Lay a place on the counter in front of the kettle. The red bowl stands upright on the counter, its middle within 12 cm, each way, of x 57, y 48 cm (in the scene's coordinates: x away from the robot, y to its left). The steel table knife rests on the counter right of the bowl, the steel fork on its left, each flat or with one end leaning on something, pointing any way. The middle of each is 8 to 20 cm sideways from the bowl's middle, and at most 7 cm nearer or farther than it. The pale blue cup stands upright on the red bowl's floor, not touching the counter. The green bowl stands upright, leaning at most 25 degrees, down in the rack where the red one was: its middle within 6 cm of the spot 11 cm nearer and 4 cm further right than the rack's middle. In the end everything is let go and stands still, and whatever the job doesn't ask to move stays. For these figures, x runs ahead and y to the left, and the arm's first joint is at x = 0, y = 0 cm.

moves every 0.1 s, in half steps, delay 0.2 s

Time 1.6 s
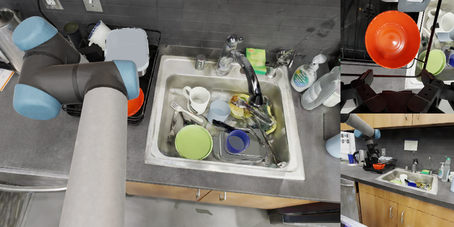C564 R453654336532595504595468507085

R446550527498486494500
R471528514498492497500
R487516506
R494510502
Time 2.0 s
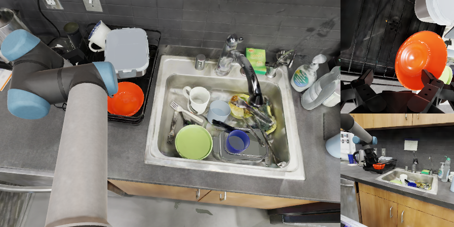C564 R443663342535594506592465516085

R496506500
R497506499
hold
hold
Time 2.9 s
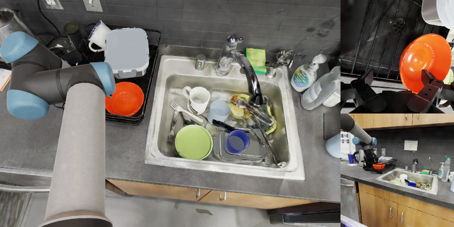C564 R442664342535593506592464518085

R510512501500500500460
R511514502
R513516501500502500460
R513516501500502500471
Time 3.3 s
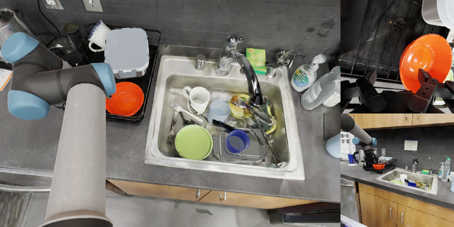C564 R443665342535593507592464518059

R513516501500502500485
R513514501500500500485
R510514501500500500493
R510512501
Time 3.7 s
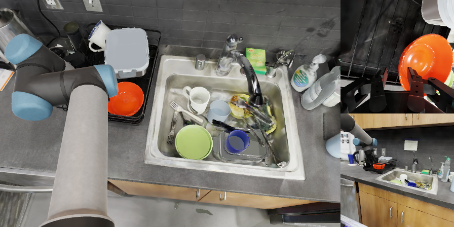C564 R444666343535593507592464517030

R510512501
R510512501
R509512499
R507510500
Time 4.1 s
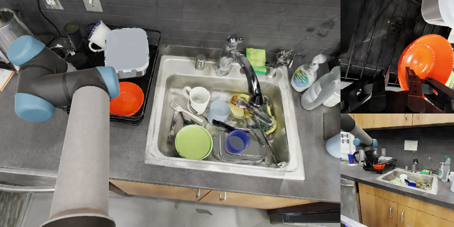C564 R445667343535593507592464518030

R507510500
R507510500
R507510500
R509510499
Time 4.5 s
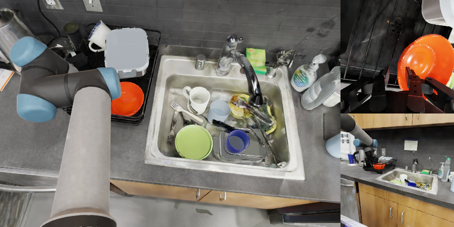C564 R445668343535593507592464518030

R509510499
R510510501
R507510500
R507508500
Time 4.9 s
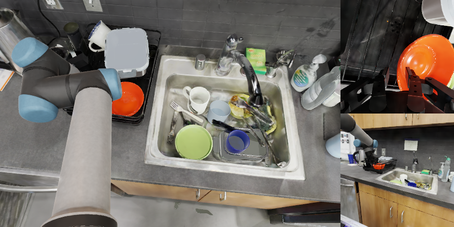C564 R446669343535593507592464518030

R504506500
R504506500
R504504500
R504504500
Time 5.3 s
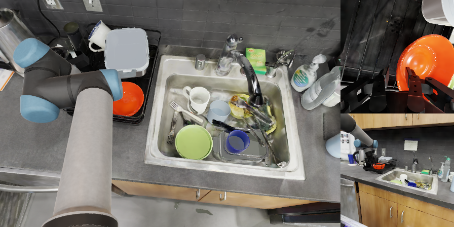C564 R446670343535593507592464518030

R503502498
hold
hold
hold
hold
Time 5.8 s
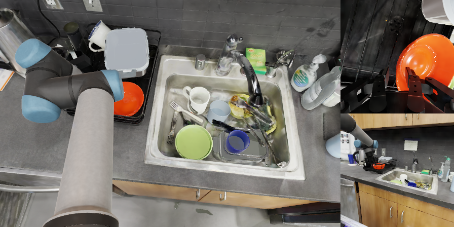C564 R447670343535593506592464518030

hold
R498498501500500500470
R498498501500500500470
R498498501500500500470
R500498500
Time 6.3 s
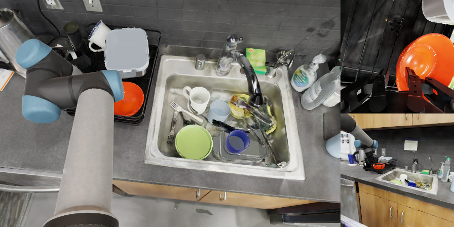C564 R447670343535593506592464518030

R500498500500500500481
R500498500500500500494
R500498500500500500494
R500498500500500500494
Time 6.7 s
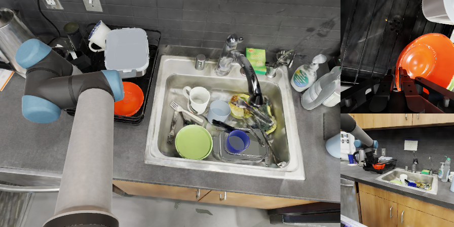C564 R447670343535593506592464518006

R497484499485500502494
R496472500470500505494
R494460499455500507494
R493452497444500509494
R486444492438500511494
R477436491435500510494
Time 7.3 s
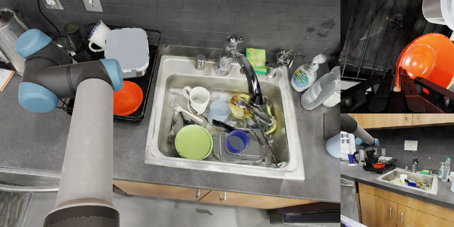C564 R446666343533594494592469522006

R453428482449502509494
R433420476462502507494
R413414463483502503494
R399410453498500501494
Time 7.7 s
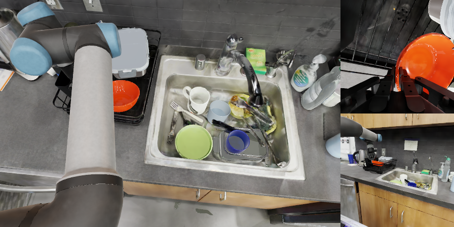C564 R442658342530591472594479528006

R393404435518500498494
R389398421532500494494
R388390410545500493494
R415414426539500494494
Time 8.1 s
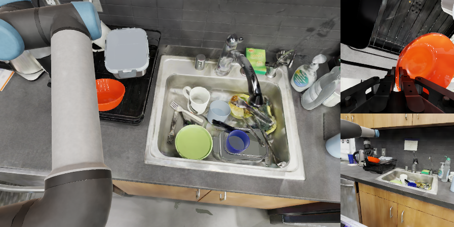C564 R430647336529591472594478528006

R416412420543500494494
R416408416548500493494
R408398407552500493494
R426418424542500492494
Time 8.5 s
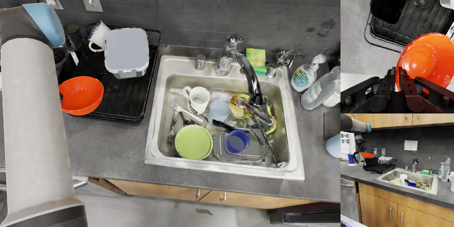C564 R418634325533594492593470522006

R449442445530500495494
R471466466518500498494
R487484482509500499494
R494492490
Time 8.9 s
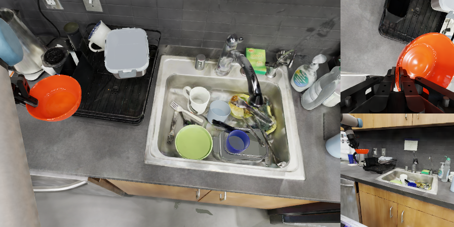C564 R411626318535594505592465518006

R497496495
hold
hold
hold
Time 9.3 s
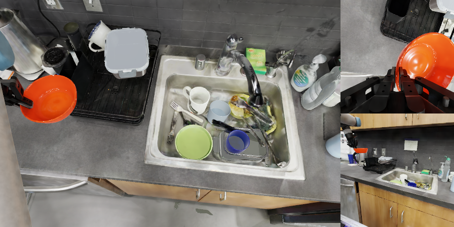C564 R410625317535593507592464517006

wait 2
R470524509498492501494
R393582525498472501494
R285666534498446504494
R299656530497450502494
R339626522498460501494
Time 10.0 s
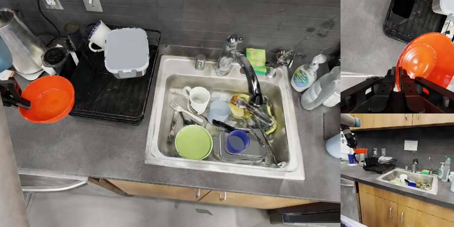C564 R403630319534594509591465523006

R282678503497446502494
R328642498498458501494
R256708474497438502494
R306668474498450501494
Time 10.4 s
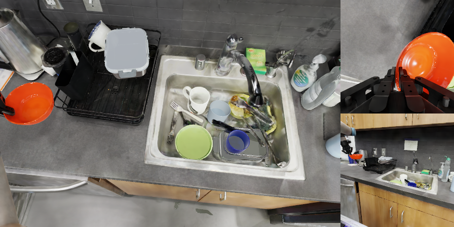C564 R379649321531594515584466542006

R278700451498442501494
R337652459498458501494
R356638456498462501494
R403596467498474501494
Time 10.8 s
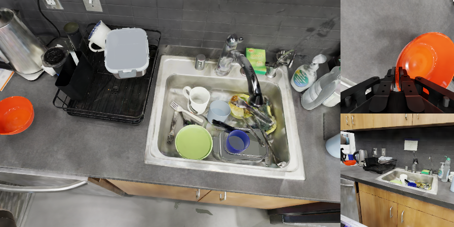C564 R354670317526594521573466560006

R437564479498484501494
R464540487498490501494
R481524496
R489516498
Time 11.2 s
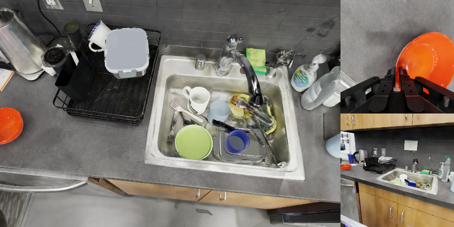C564 R343680313524594523567467567006

R494512499
R496508500
R498506501
hold
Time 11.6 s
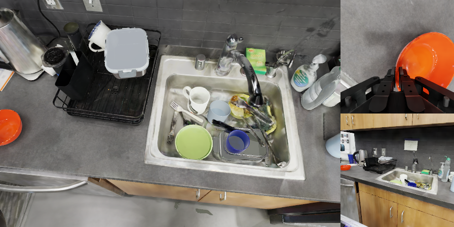C564 R341681313523595523566467568006

hold
hold
hold
R503500498500502500530
R503500498500502500530
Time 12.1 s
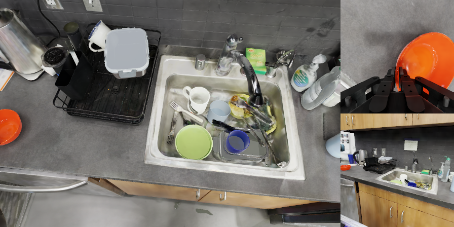C564 R341682313523595523566468568006

R503500498500502500530
R503500498499500498530
R497476492500500500521
R493452488500500500507
